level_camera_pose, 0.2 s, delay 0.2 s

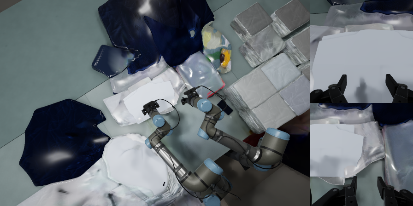R 251 1192 187, -17 93 34, 89 -1 46, 45. L -47 1308 136, -27 84 47, 87 0 50, 80. Camera 1494, 1 99 12, 100 -1 0
R563798297483593534589499546045 L488827284473584547587500550080

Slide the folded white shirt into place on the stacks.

R563798297483593534589500546045 L484809264478590537587500550079
